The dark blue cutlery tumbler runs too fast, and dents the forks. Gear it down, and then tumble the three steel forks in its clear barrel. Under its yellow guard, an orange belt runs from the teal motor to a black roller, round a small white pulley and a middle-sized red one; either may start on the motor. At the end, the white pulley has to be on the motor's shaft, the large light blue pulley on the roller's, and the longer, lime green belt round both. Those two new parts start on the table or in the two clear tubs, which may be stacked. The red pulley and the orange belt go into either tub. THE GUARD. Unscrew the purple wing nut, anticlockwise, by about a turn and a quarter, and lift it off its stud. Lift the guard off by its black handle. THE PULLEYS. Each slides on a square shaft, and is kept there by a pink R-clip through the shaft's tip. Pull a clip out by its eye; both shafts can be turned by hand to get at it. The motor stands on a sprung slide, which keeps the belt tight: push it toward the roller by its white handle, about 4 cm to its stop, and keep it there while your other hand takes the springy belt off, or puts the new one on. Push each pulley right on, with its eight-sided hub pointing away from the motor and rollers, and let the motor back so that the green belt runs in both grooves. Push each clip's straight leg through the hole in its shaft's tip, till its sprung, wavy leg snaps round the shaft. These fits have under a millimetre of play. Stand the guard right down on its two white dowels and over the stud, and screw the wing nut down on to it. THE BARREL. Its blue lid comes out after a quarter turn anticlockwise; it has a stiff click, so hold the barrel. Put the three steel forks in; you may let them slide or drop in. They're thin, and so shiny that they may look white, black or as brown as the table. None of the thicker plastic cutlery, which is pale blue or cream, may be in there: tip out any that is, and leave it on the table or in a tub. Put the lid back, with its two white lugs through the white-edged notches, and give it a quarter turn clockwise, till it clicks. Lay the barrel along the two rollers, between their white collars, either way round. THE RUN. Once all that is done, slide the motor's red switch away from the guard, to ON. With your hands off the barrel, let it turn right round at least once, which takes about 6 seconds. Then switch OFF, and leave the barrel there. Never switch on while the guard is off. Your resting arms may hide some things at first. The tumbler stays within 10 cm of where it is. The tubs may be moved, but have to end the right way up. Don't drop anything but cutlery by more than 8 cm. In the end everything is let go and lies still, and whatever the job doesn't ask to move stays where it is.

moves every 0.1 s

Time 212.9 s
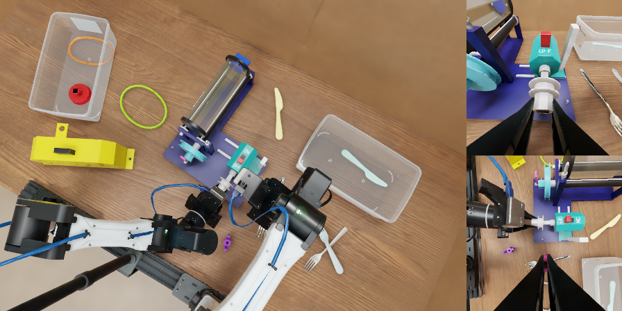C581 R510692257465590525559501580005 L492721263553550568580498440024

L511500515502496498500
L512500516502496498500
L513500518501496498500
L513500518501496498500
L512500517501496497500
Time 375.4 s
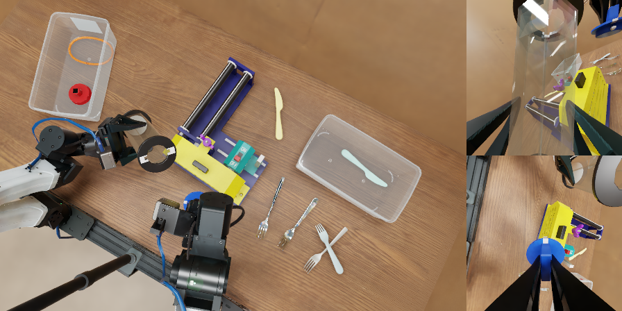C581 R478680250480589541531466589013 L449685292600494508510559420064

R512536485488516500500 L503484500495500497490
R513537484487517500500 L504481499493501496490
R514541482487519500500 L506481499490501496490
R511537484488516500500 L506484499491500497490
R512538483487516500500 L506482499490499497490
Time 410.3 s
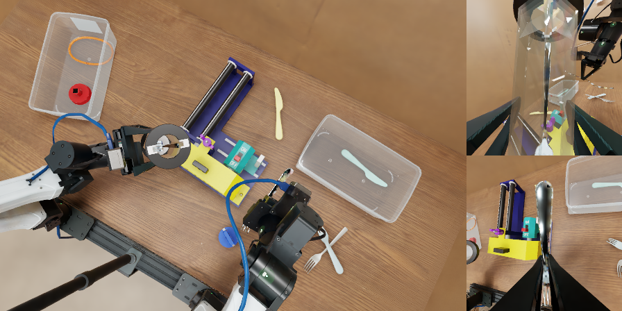C581 R518679256500583556582532453008 L463668284598481511516526405064

R474415515532494493492
R474416511531494494492
R472417508531494494492
R471417507531494494492
R470418504530494494492
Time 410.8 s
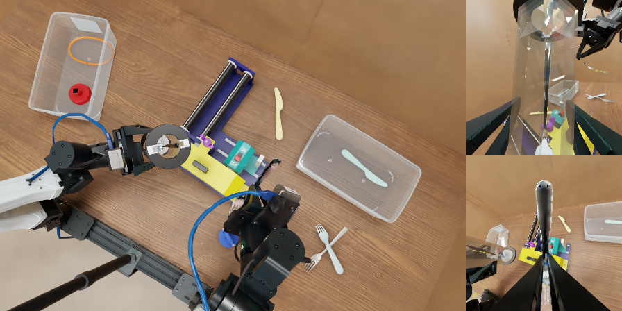C581 R508655261500557582587540472008 L463668284598481511516526405064

R470421503529494495492
R470423503529494495492
R469427503529494495492
R469432502528495496492
R470441502526495497492
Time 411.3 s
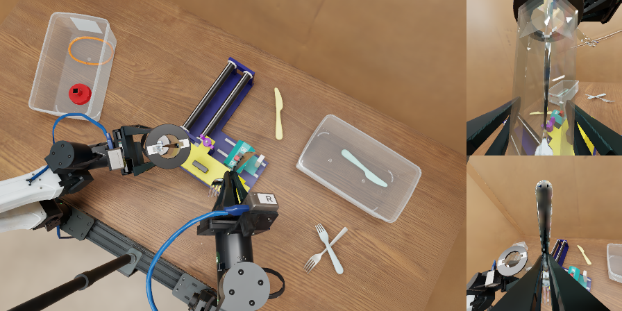C581 R496628265493521597592539498008 L463668284598481511516526405064

R474452504524497498492
R477458507523498499492
R479459508523499499492
R480459507523500499492
R481459508524500499492
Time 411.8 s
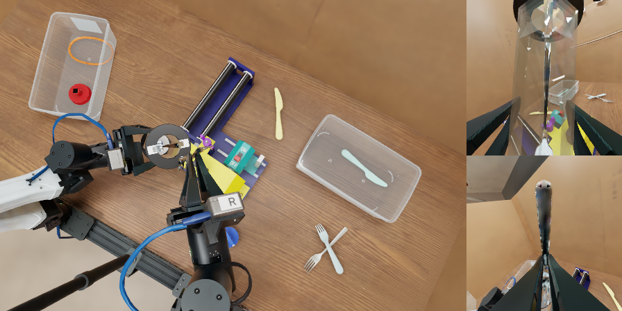C581 R483611270482486597593531522008 L463668284598481511516526405064

R487475508517502500492
R493491507510503501492
R499500503505505501492
R501500500504505501492
R501499498504505500492
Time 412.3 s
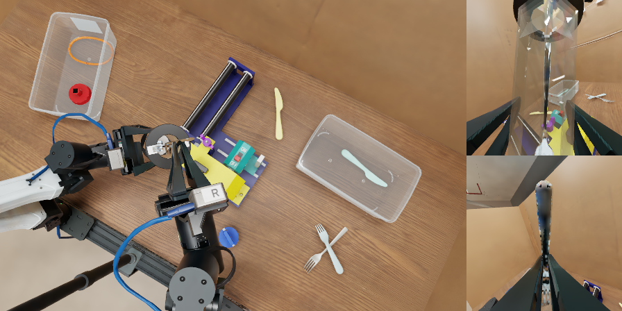C581 R478612274480478596592529526008 L463668284598481511516526405064

R501497497505504500492
R500496496505504499492
R500496495505504499492
R500495494505504499492
R500494494505504499492
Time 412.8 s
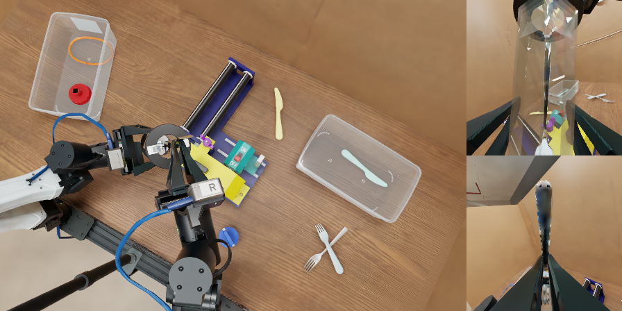C581 R477618276480479596592530526008 L463668284598481511516526405064

R498497494506504499492
R497500495506504499492
R498503496505505498492
R499501496505505498492
R500497495505505498492
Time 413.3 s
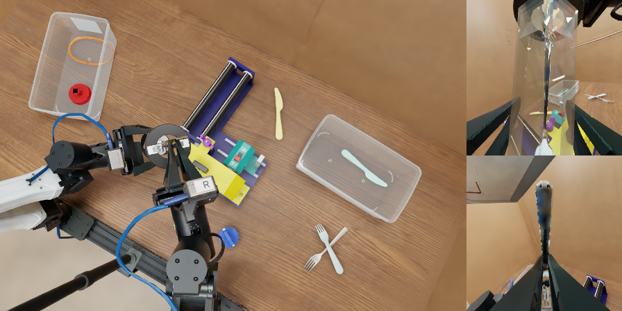C581 R474625278480479596592530526008 L463668284598481511516526405064

R502491494505505498492
R503489494506505498492
R502489494506504498492
R501492494505504499492
R501493495505504499492
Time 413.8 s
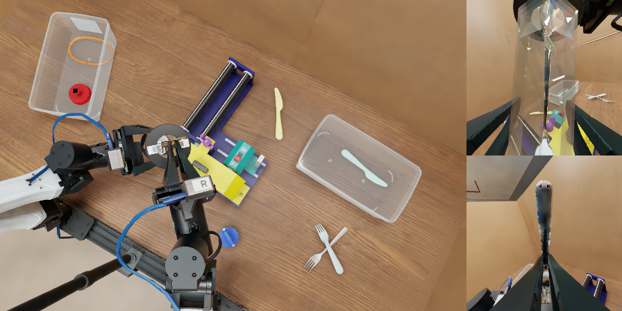C581 R473628278480479596592530525008 L463668284598481511516526405064

R501492495506504499492
R502490495506504498492
R503488495505504498526
R503486495505504498526
R503485495505504499517
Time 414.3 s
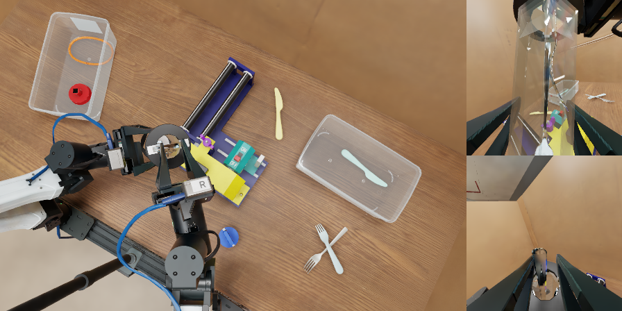C581 R473630278481478596592530525033 L463668284598481511516526405064

R503485495505504499500
R504486495505504499500
R504487495504503499500
R502488495503502499500
R501490496
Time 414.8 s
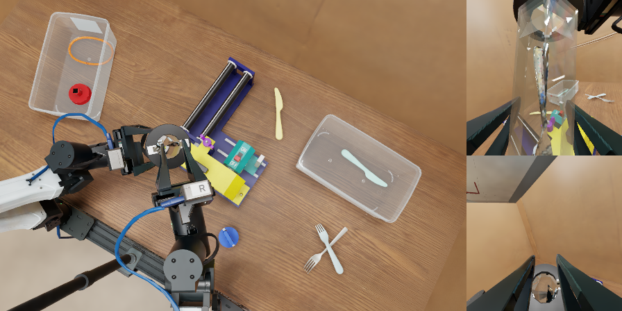C581 R474628277483476596593528523033 L463668284598481511516526405064

R500492497
R500493499
R499494499
R499494499
R500495499
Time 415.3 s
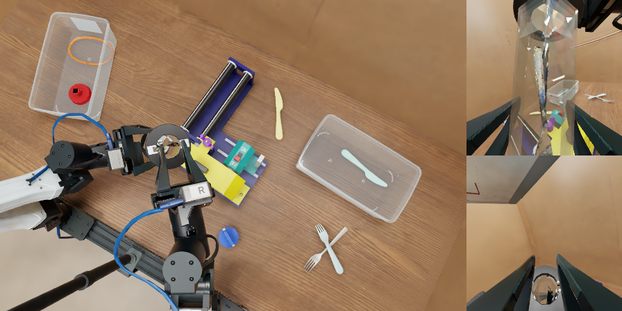C581 R474627277484475595593528523033 L463668284598481511516526405064

R500497499
hold
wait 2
R503498489
R506498477
R514506472496502501494
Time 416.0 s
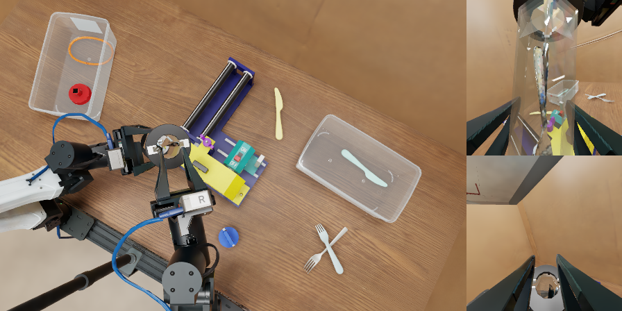C581 R475624272484475595594527522032 L463668284598481511516526405064

R522520474490503502494
R517527488490502503500
R518535495487501504500
R521546499482501505500
R523548499481501505500
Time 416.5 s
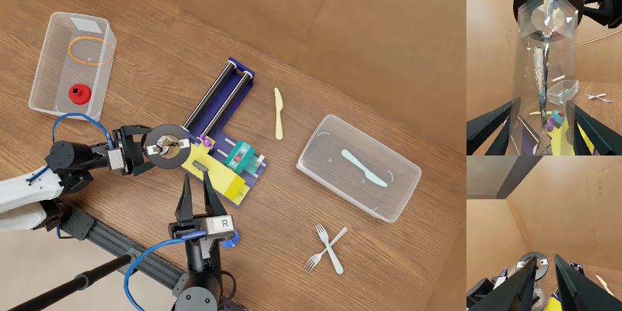C581 R485630264492488599594531511028 L463668284598481511516526405064

R522544497482500506500
R523545495482500506500
R520539495484500505500
R519536494485499505500
R521535493484500505500
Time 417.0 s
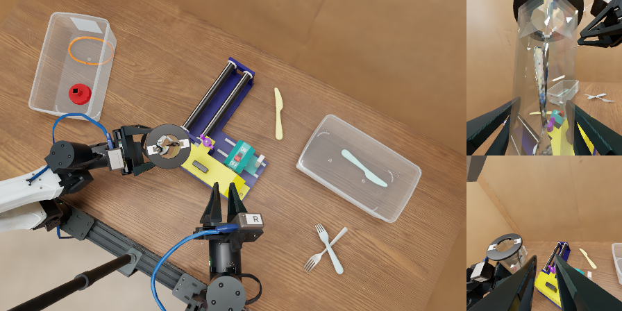C581 R496646261499513599591540496028 L463668284598481511516526405064

R518527494486500503500
R518523494487499502500
R522526495485500502500
R521524496487500501500
R522524497487500501500
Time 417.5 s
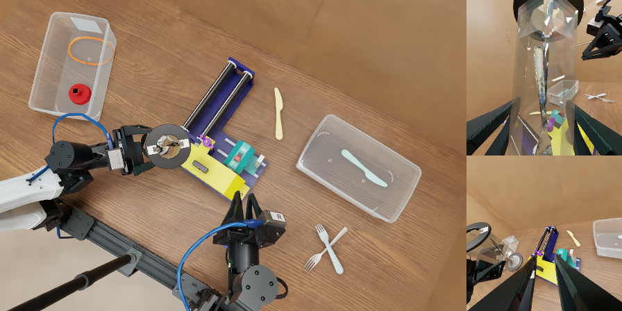C581 R505658257502535594588544482028 L463668284598481511516526405064

R524526495486500501500
R521521496488500500500
R522522497487500500500
R526526496485501501500
R523521497488501500500
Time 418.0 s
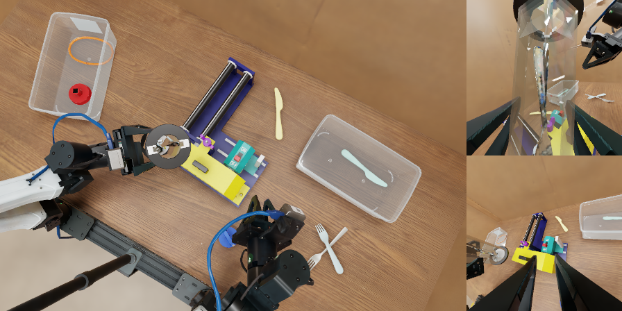C581 R515668255502555584585543469028 L463668284598481511516526405064

R525524496487502500500
R528527494484503501500
R526523495486503500500
R529527495485503500500
R531528493483504501500
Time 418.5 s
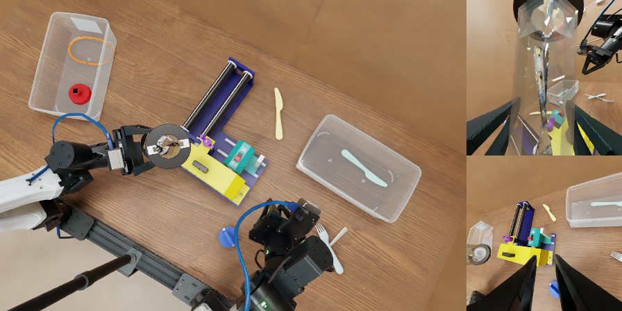C581 R523677252503571571582539458028 L463668284598481511516526405064

R527525494485504501500
R529528493484504501500
R531529491483504501500
R529527491485504501500
R530531489485504501500
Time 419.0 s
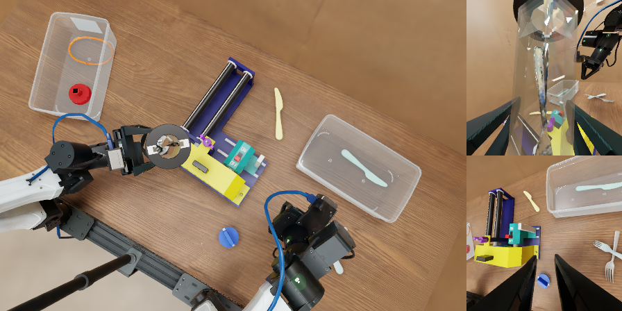C581 R534687250503584554578532446028 L463668284598481511516526405064

R531530487484504501500
R532531486484504502500
R533533484484504503500
R534533482484504502500
R536533481484503502500
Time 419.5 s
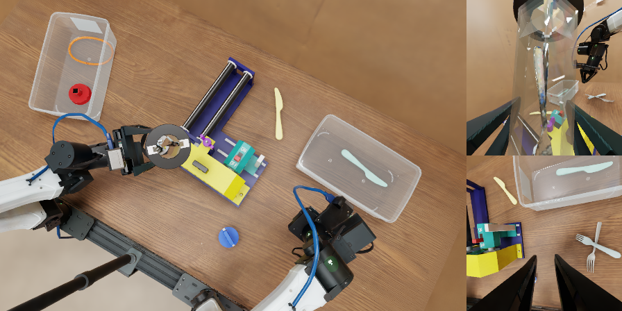C581 R546698245502593536574522437028 L463668284598481511516526405064

R525525485489502502500
R525525484490502502500
R527526483489502502500
R533531480487503502500
R523527483490502503500
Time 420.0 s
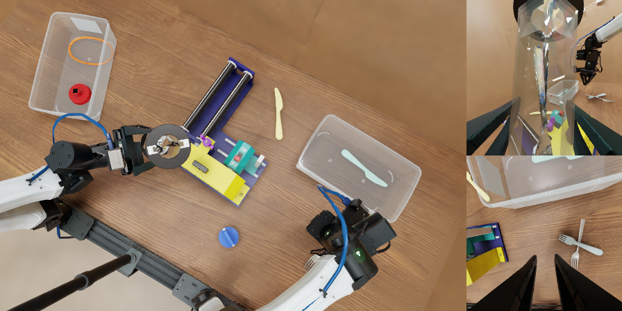C581 R557707239502597523572515432028 L463668284598481511516526405064

R523527481490502503500
R526526480490502503500
R532531478489502503500
R521527481491502503500
R520527481491501503500
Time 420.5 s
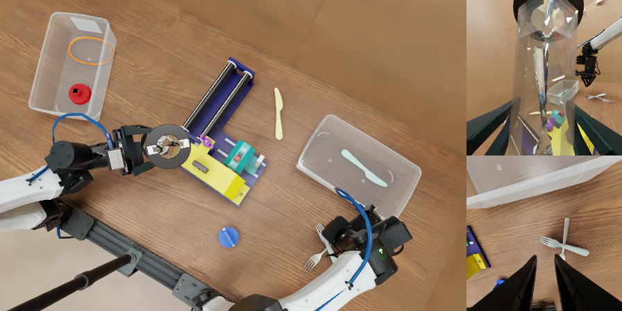C581 R567714233500599512569508429028 L463668284598481511516526405064

R522524482491501503500
R524526481491502503500
R519527481491502504500
R514522484493501503500
R509521488495501502500
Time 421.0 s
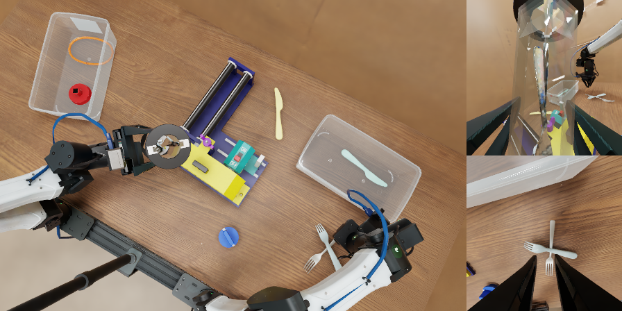C581 R575720228499600504568503427028 L463668284598481511516526405064

R505522491496501503500
R504523492497501503500
R503523493498501503500
R503522493498501503500
R501522492498501503500
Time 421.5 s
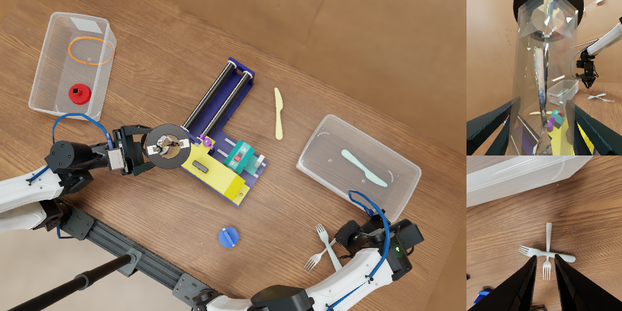C581 R577723228500600503568502427028 L463668284598481511516526405064

R500524492497501504500
R498523492497501504500
R496522492497501504500
R496519492498501504500
R494519492498501505500
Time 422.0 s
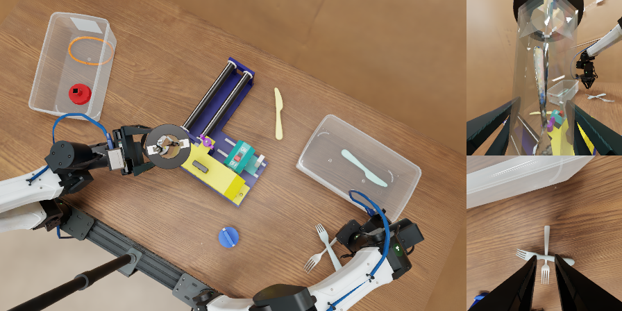C581 R578724228501600503568501427028 L463668284598481511516526405064

R493519491497501505500
R493519491497501505500
R493517492498501505500
R495513495498500504500
R497506498
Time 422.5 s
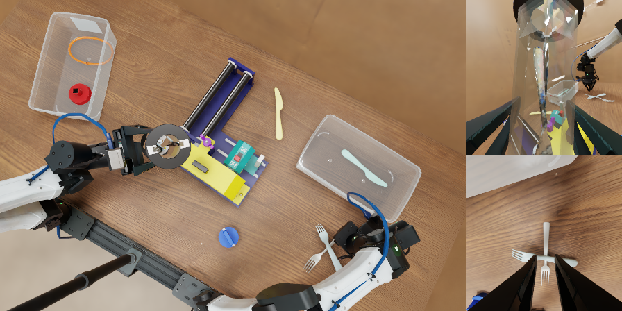C581 R577729226497600501567502426028 L463668284598481511516526405064

R498501500
hold
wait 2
R499509498
R498518496500501500500
R497521495
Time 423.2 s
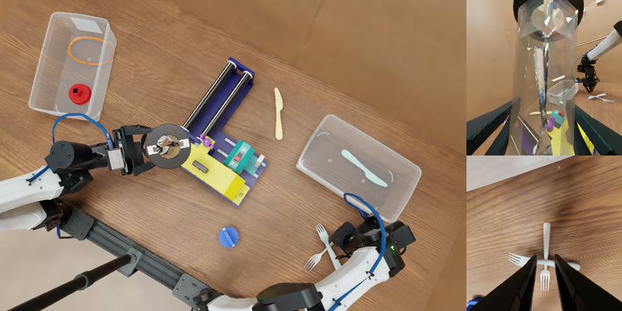C581 R576733226497600501568502426028 L463668284598481511516526405064

R497518494
R499512495
R500511497
R501511498
R501512498
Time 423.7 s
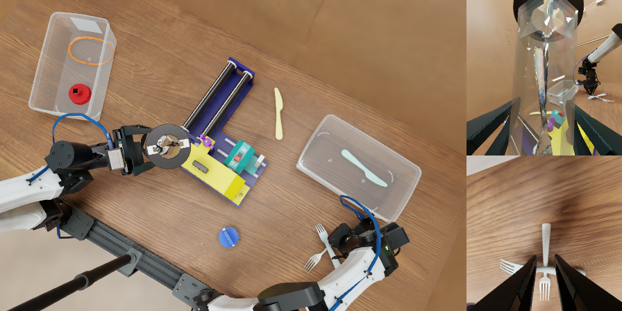C581 R576738225497600501567502426028 L463668284598481511516526405064

R500512498
R500511498
R500510498
R500509498
R501507498
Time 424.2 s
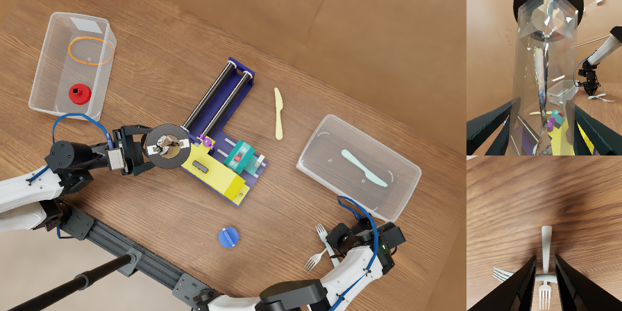C581 R576741225497600500567502426028 L463668284598481511516526405064

R501504498
R501503498
R501502499
R501502499
R501502499
R501502499
R501502499
R501502499
R501502499500501500472
R501501499500501500472
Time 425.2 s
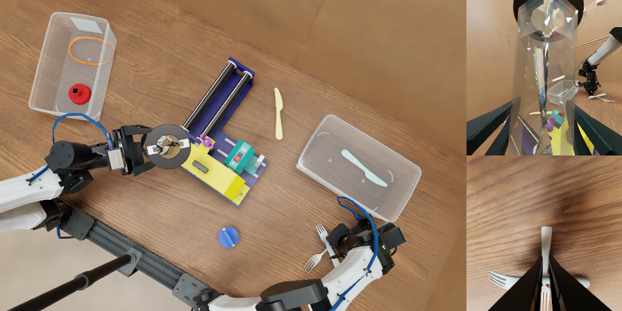C581 R576742224497600500567501426010 L463668284598481511516526405064

R499501500501501501491
R499501500501501501491
R499501500501501501491
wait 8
R499495500
R499490500
R500484500500500500491
R502479501
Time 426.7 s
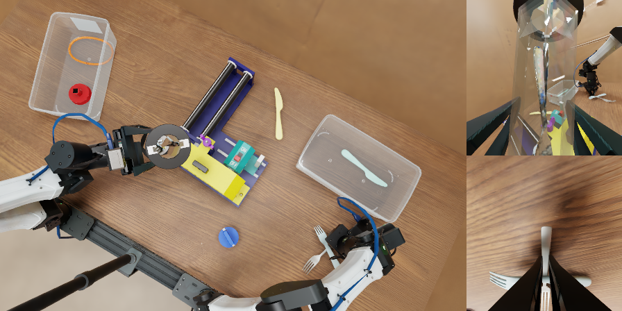C581 R575741223495600499567503426010 L463668284598481511516526405064

R504474506501500497491
R506470511502499495491
R508470515503499494491
R509470516503500493491
R509470518503500492491
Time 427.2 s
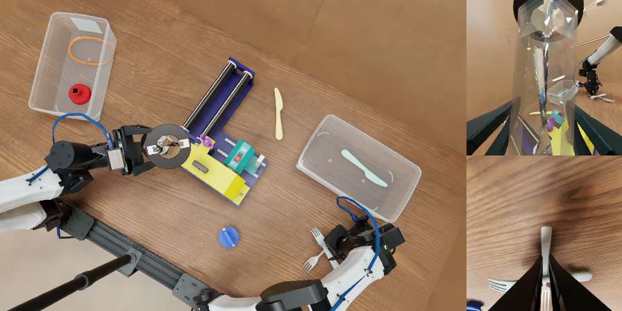C581 R573740223491600497567504426010 L463668284598481511516526405064

R507470519503500492491
R509470516503500492491
R511470514504501492491
R512470512504501492491
R512470512504501492491
